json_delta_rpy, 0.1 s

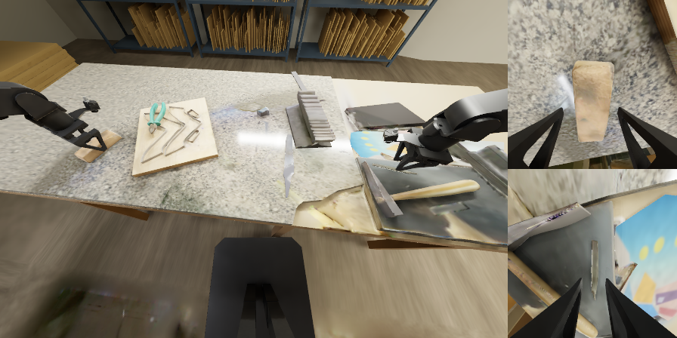R 449 -418 39, -3 -1 -100, 95 -30 -2, 34. L 542 575 28, 2 -1 -100, -42 -91 0, 83. Base. Camera 220 26 406, 50 0 -87, -1 -100 0

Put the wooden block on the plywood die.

{"right": {"position": {"x": -0.3, "y": 0.4, "z": 5.9}, "rotation": {"roll": 0.4, "pitch": -0.2, "yaw": 0.2}, "grip": 0.35}, "left": {"position": {"x": -1.0, "y": -1.6, "z": -3.5}, "rotation": {"roll": -0.2, "pitch": 0.2, "yaw": 0.0}}}
